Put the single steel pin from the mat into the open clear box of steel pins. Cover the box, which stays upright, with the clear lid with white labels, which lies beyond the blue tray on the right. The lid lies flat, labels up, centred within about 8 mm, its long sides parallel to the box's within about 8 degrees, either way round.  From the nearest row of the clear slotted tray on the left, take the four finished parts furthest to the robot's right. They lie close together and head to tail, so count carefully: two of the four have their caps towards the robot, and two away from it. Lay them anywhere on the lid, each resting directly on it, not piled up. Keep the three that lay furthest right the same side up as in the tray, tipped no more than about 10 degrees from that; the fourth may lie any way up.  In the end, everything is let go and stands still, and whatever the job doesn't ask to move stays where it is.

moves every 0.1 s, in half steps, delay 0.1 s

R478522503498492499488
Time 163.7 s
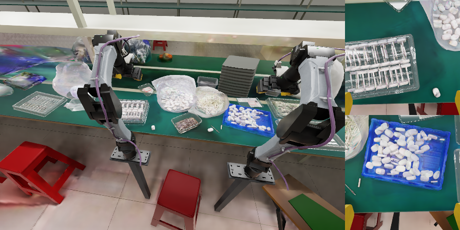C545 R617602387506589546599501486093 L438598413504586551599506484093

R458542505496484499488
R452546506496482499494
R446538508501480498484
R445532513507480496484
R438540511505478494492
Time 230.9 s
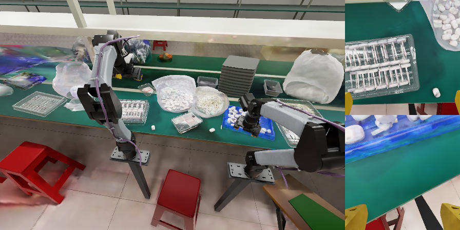C545 R600656369519595523582497443066 L438598413504586551599506484093

R539516551527458498500
R526500557530464497500
R518492566534468496500
R516492566534474496500
R516496560530478495500
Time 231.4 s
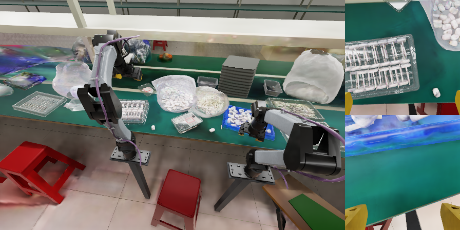C545 R607665367514596524590498455066 L438598413504586551599506484093

R516492560530482495500
R514486560532484494500
R514480560532486494500
R516478558529488493500
R516476558529490493500
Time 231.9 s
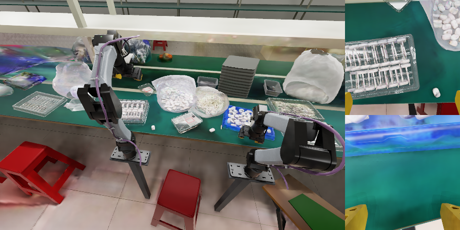C545 R609671368511596526592499462066 L438598413504586551599506484093

R515478556529490493500
R515478554528490496500
R515472554528492496500
R513468555527494494500
R510464553527494494500
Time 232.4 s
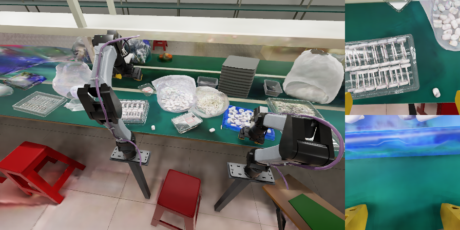C545 R610674369510596526593500464066 L438598413504586551599506484093

R509464550527494494500
R508464548527496494500
R508464548525496494500
R508466546525496494500
R507470537520496496500
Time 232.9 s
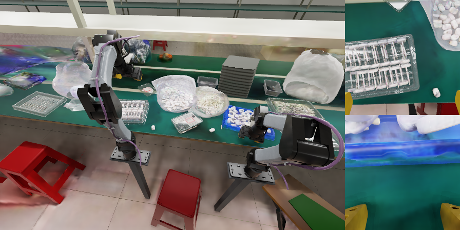C545 R610673371511595530594500465066 L438598413504586551599506484093

R505476530516498497500
R503484518510500499500
R504488511
R502490508
R502494506
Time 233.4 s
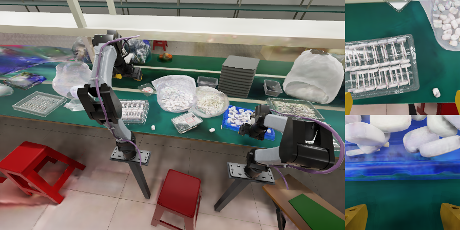C545 R611671375512592537594502467066 L438598413504586551599506484093

R503494503
R503496503
hold
hold
hold
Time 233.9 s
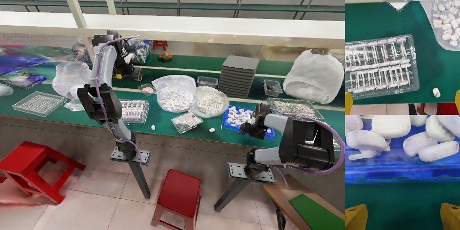C545 R611670375512591539594502466066 L438598413504586551599506484093

hold
R502502508
R505502517
R510502526
R511504530
R509504522
R506504521
R505506517
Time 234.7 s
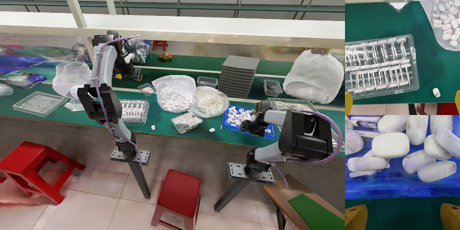C545 R613669380512592538594502466066 L438598413504586551599506484093

R508508519
R508506519
R510506524
R511506528
R512506534
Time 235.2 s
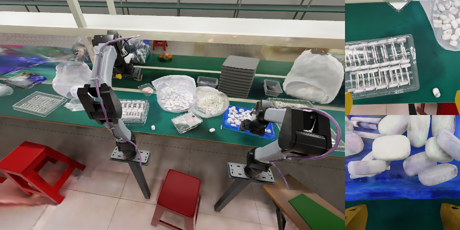C545 R613669380510593536594502467066 L438598413504586551599506484093

R512506534505500496500
R512506532507502496500
R512506532509502495500
R512506532511502495500
R512506532511502495500
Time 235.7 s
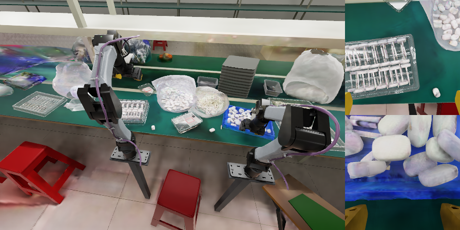C545 R613669381509594533594502467066 L438598413504586551599506484093

R514506531511502495500
R514506531511502495500
R512506532511502495500
R512506532511502495500
R512506532511502495500
R512506532511502495500
R512506532511502495500
R512506532511502495500
R512506532511502495500
R516506537511502495500
R517506543511502495500
R519506549511502495500
R522504552513502494500
R522504550515502493500
R523504554517502493500
R525506559517502493500
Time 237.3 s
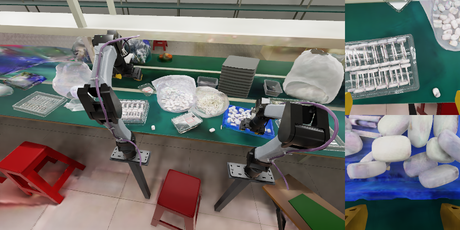C545 R613669381509595531594502467066 L438598413504586551599506484093

R525504559517502493500
R524502557519502492500
R522504552520500492500
R522506550520500492500
R522506550520500492500
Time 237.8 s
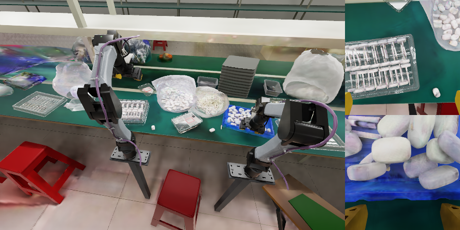C545 R613669382508595530594503467066 L438598413504586551599506484093

R522506550520500490500
R522508550518500490500
R522506550520500490500
R522508550520500490500
R522506550520500490500
R522506550520500490500
R522506550520500490500
R522508550520500490500
R522508550520500490500
R500500500500500500500
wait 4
R494492481504498499500 L502530499493498498500
R486480460506498498500 L504560499484496495500
R483462453507496496500 L504586499477494493500
R479460444501496498500 L505590503478492490500
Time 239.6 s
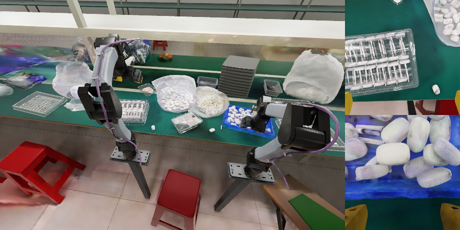C545 R614664383510593536594503467066 L439604412504589546599504484093

R477474440490496501500 L505580509483492491500
R480474441486496502505 L508582512482492489500
R485460450488496502505 L509586514479492488500
R487446464492494500500 L510584512479492488500
R489440472494494500505 L509588510479492488500
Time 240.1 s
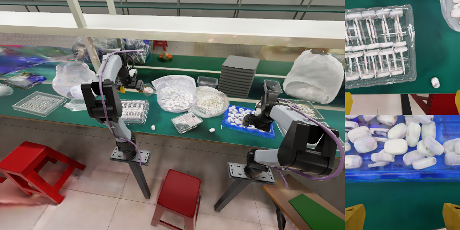C545 R612653379512590542595503467071 L439620411506595531599498488093

R489442472492494500505 L511588507479492488500
R489450472492494500500 L511584507479492488500
R490448476492494500509 L511588507479490486482
R491448478494494500509 L510586505479490486482
R492452480494494500505 L509582501479490488490
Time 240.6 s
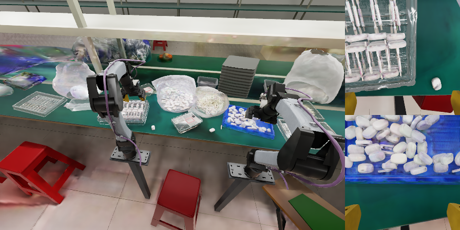C545 R613639380513588546595502470082 L440637412510598517599491493081

R492472480492494500500 L507560502484492490500
R492482480490496501508 L504552501487492491460
R494486479488496502508 L504546499489492491460
R495484483490496501505 L505548496486494490460
R495488485490496503500 L504544493486494490472
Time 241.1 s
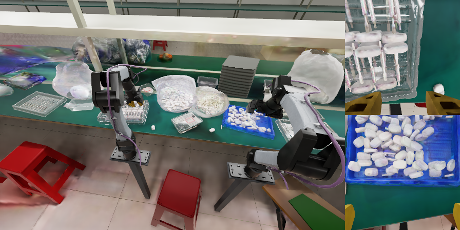C545 R613630380514586549596501471092 L441647413512599509599488496032

R495498483489496504500 L504538493487494491482
R493502483489496504500 L503532491489494491500
R493502485489496504500 L503532491488494493500
R494500487489498504500 L503532489487494491500
R494500487489498504500 L503534489487494491500
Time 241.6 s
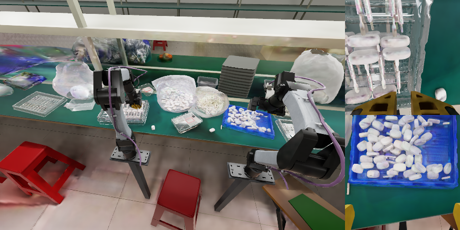C545 R613626380514585550596501472092 L441652413514599505599486498009

R493504485488498502500 L504530486488494493500
R493508483488498502500 L504522486489494493500
R493514483489498504500 L504516486490496495500
R495514485489498504500 L504514486492496494500
R493514485488498502500 L504514486492496494500
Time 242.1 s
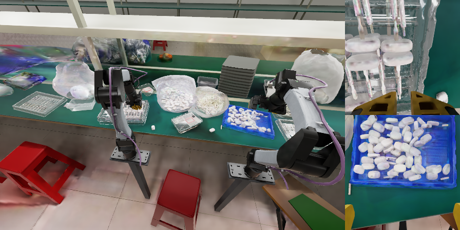C545 R613624381514585551596501472092 L441654414515599504599485499009

R493514485488498502500 L504514486492496494500
R494512487490498503500 L502512487492496494500
R497508490 L501508491493498496500
R498504494 L502504493
L503500495
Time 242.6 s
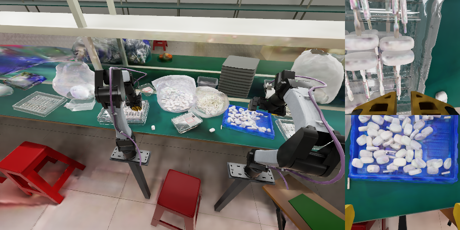C545 R613626379512588547596501473092 L441656413517599502599483501009

L501498496
L501498496
L500498494
L501498496
L501498496
L501498496
L499498496
hold
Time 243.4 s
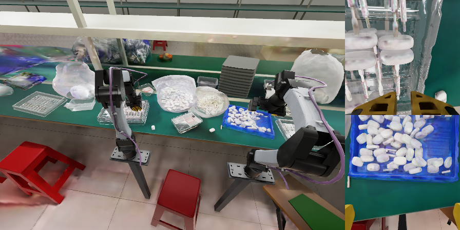C545 R612626378512588546596501473092 L441656413518598501598482501009

hold
hold
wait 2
L498514501
L497526497
L497528497
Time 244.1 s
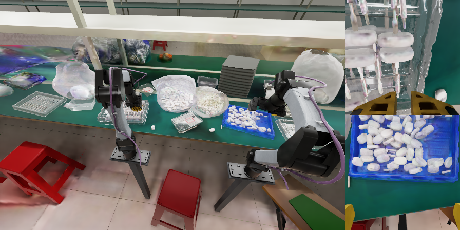C545 R612626379512588546596501473092 L441656412518598500598482501009

L498534499
L497534509507500502500
L497534511509500501500
L498526513509500501500
L496524514509500501500
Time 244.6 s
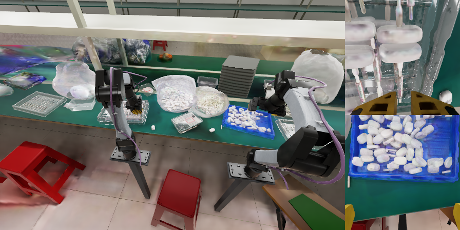C545 R612626379512588546596501473092 L441660410518598497598482502009

L496524516509500501500
L497530511507500502500
L497530511507500502500
L497524511507500502500
L498516513507500502500
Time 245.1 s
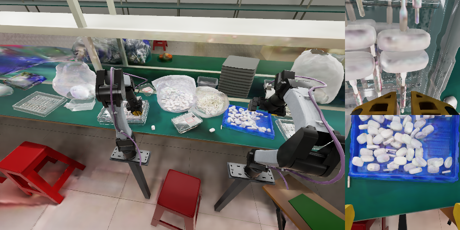C545 R612626379512588546596501473092 L441663410518598498598482502009

L498512513507500502500
L497512511507500502500
L497510511507500502500
L497510511507500502500
L499510509507500502500
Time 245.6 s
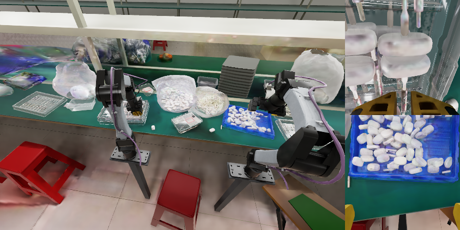C545 R612626379512588546596501473092 L441664410518598498598482502009

L497510505
L497508505
L499508504
L499508504
L497508505
L497508505
L497508505
L497508505
L499508504
L499508504
L497508505502502501491
L497508505502502501491
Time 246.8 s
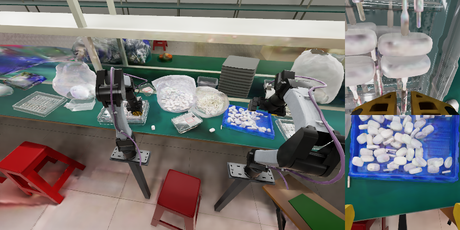C545 R612626379512588546596501473092 L441664410518598499598482502007

L499508504
L499508504
L499508504
L499508504
L499508504
L499508504
L499508504
L499508504
L499508504
L499508504
L499508504
L499508504
L499508504
L499504504
L499498504
L499478504
L499456504
L499436504
L498414507504498501496
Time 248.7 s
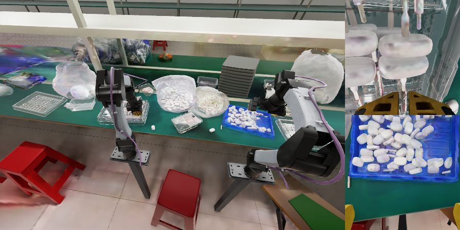C545 R612626379512588546596501473092 L441663411518598499598482502004

L504392499502494501496
L510374493501490502496
L540390486501486502496
L568418475498486501496
L582446462494486500496
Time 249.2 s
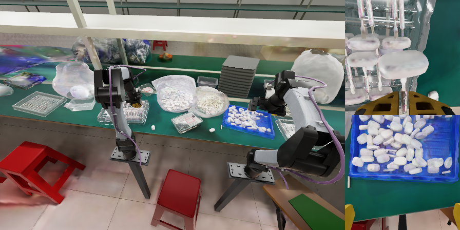C545 R612626379512588546596501473092 L443650415517598505598483505004

L585462463492484500496
L582468468494480500496
L581472471496480501496
L582474473499478502496
L581476479501478502496
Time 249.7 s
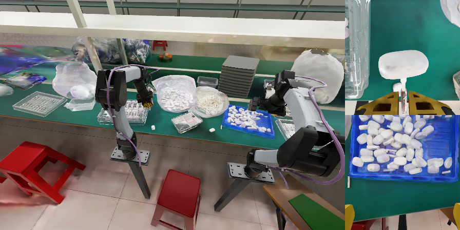C545 R612626379512588546596501473092 L462647411518598501598482510004

L579478484503478503496
L579478490505478503496
L580478496507476502496
L580478501507476502496
L583478506507476502496
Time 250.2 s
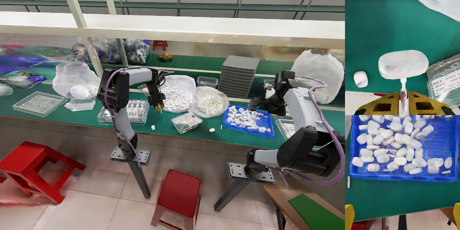C545 R612626379512588546596501473092 L480647405518598499597483518004

L587478511507478502496
L588476515509478501496
L588476513511478501496
L590476512511478501496
L587476511511478501496
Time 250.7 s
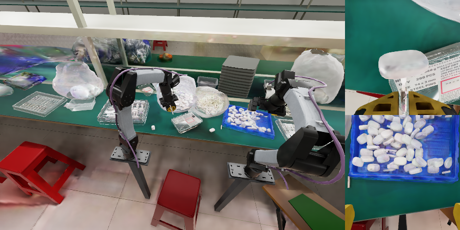C545 R612626379512588546596501473092 L497648403516599500595484526004

L590476512511478501496
L589476510509478501496
L588476508509480501496
L590476506509480501496
L587478503509480501496
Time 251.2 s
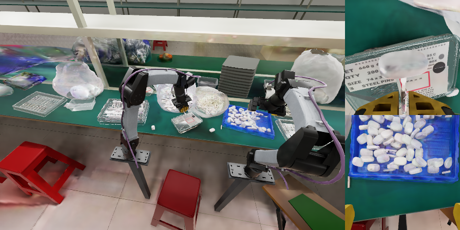C545 R612626379512588546596501473092 L516648403516599502593484533004

L582478502507480502496
L551480503507484502496
L528500502506484505496
L511514501504484507496
L511524503504486507496
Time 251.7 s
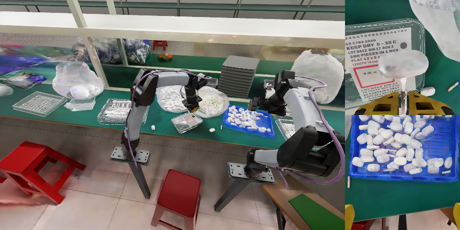C545 R612626379512588546596501473092 L529649402517598505590483540004

L513530500506490505496
L513520500506492505496
L507516502507494502496
L506512505507496502496
L504514505507496504496
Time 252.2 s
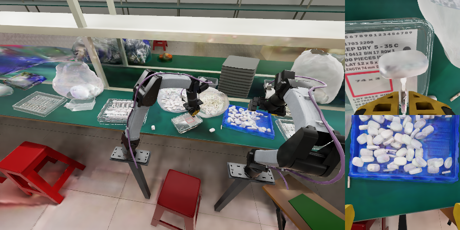C545 R612626379512588546596501473092 L531654402515599504588484545004

L501512504507498504496
L501514504507498504496
L501518502506498505496
L502510501506498505496
L503504503506498505496
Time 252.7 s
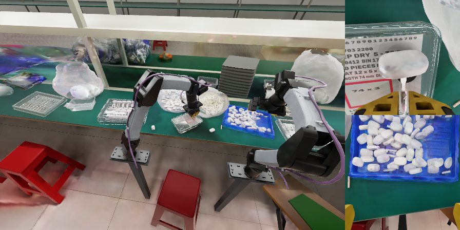C545 R612626379512588546596501473092 L531658402515599505587484546004

L501500502506498505496
L500498500506500505496
L500498500506500505496
L498498501506500505514
L498498501506500505507
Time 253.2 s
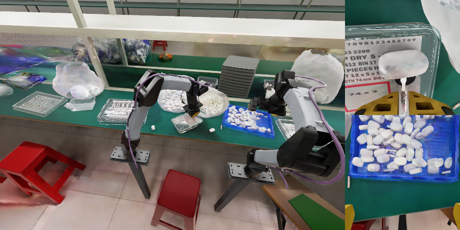C545 R612626379512588546596501473092 L532658402515599506587484546005

hold
hold
hold
hold
hold
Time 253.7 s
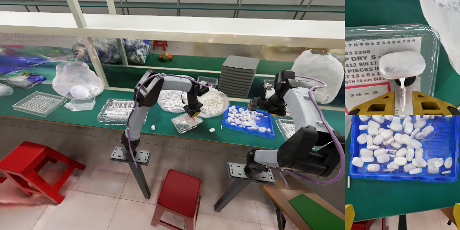C545 R612626379512588546596501473092 L531658402513599508588484545012

L501470498
L502444499
L490412501498506501500
L473394502497510503500
L437422499496514507500
L406452495495516510500
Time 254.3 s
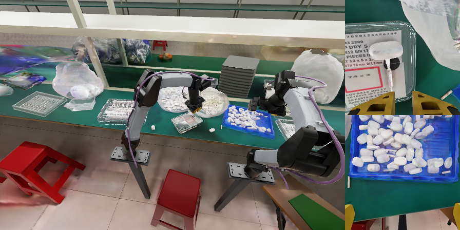C545 R612626379512588546596501473092 L533649404515598509588483544012

L384472498493516511500
L380476499494516508500
L389476499495518504500
L396476496496520501500
L400478495496522499500
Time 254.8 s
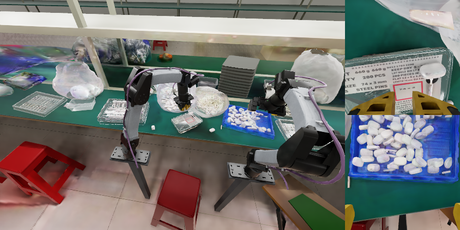C545 R612626379512588546596501473092 L514647406508599507591490539012

L402478495496522499500
L404480494496522499500
L404482494496522499500
L405484491496522499500
L405484490494522500500
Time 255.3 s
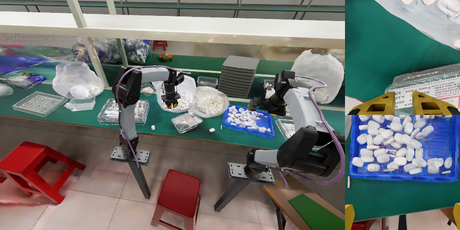C545 R612626379512588546596501473092 L494647410504600506594494532012

L404484488493522498500
L406484487493522498500
L407486485493522498500
L409486484493524498500
L409486484493524498500
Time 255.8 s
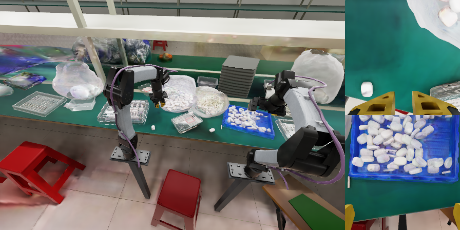C545 R612626379512588546596501473092 L475647412501600505596498526012

L409488484493524498500
L411488483495524497500
L411488481496524499500
L413486483496524499500
L413488483496524499500
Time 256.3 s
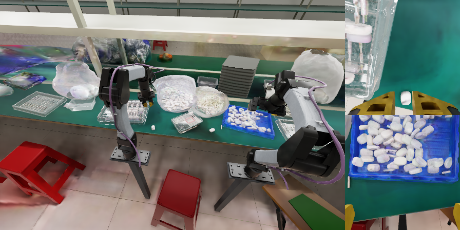C545 R612626379512588546596501473092 L458648414499600503598500520012

L416490484496524499500
L419492483496522499500
L440492483496520499500
L463508480494520500500
L481520481494518500500
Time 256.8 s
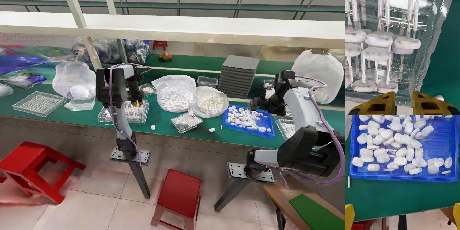C545 R612626379512588546596501473092 L441648416498600503599501511012

L488528481494516500500
L488530487496510501500
L487526500500508500500
L487522504502506499500
L487522504504506499500
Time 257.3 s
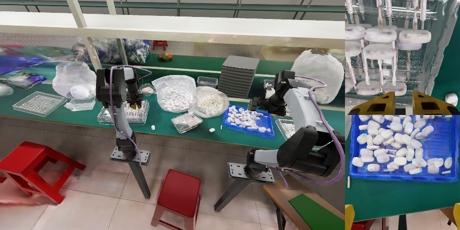C545 R612626379512588546596501473092 L439653413497600499600503504012

L488520502502506499500
L488520502
L489516504
L490512503
L492506500
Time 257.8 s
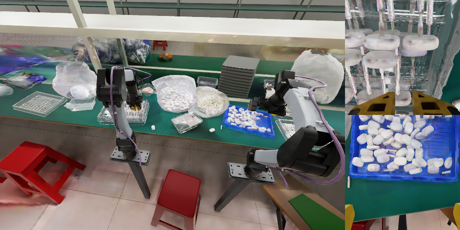C545 R612626379512588546596501473092 L438656414497600499600503502012

L494504500
L495504497
L495504497
L495502497
hold
